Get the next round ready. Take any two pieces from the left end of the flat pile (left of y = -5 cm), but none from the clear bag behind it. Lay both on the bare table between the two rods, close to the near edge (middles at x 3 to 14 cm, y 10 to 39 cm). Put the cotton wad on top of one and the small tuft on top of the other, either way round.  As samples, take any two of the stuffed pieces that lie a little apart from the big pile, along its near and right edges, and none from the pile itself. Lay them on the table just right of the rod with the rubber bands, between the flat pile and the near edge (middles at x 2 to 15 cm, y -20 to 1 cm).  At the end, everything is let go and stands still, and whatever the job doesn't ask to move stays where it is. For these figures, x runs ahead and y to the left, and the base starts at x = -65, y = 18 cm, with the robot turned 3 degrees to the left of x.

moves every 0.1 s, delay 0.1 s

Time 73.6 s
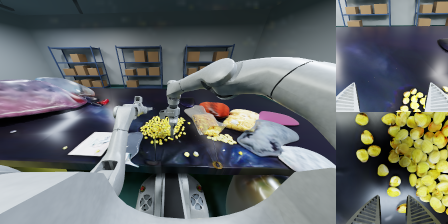C530 R505632391499600500518501598045e547523327 L444598443501540592600500498119e432590289 E500527

hold
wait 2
R498503501
R496507501
R495517501
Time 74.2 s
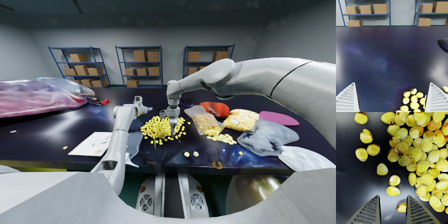C530 R505633391500600500518500598045e546525326 L444598443501540592600500498119e432590289 E500527

R496523500
R497521499
R498516498
R499511499
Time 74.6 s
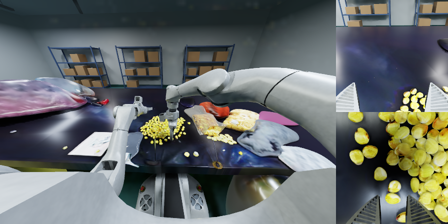C530 R504639391500600499518501598045e544530326 L444598443501540592600500498119e432590289 E500527

R500508501
R500505502501499500495
R499503500500499501495
R499501500500499501495
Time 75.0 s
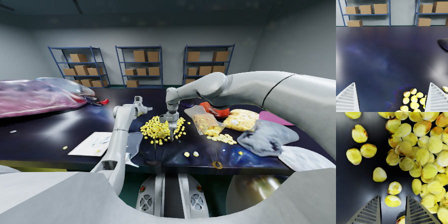C530 R505642391500600500518500598041e544532325 L444598443501540592600500498119e432590289 E500527

R498499500500500501495
R497499500500500500495e501504500
R497499500500500500495e500504500
R501502499500500500495
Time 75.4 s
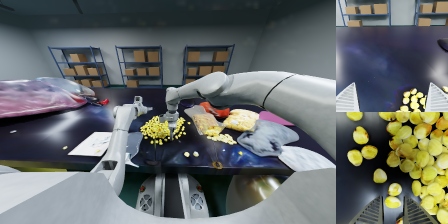C530 R504642391499600500517500599034e544532325 L444598443501540592600500498119e432590289 E500527

R501501500500500500495
R501499502500500500495
R500499502500500500495
R499501499500499500495
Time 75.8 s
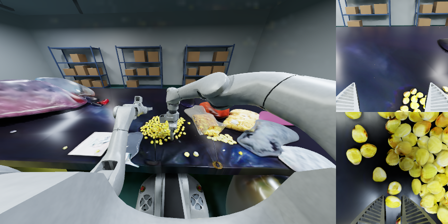C530 R505642391500600500518500598025e545532325 L444598443501540592600500498119e432590289 E500527

R498501499500499500495
R499500500500500500495
R499499501500500500495
R499500499500500500495
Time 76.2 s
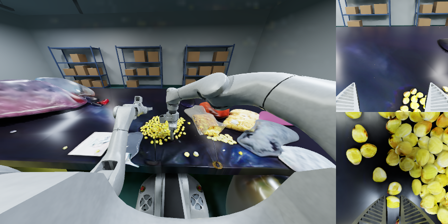C530 R504642391500600500517501599021e544533325 L444598443501540592600500498119e432590289 E500527

R500500500500500500495
R500495500500500500509
R500488501
R500478501
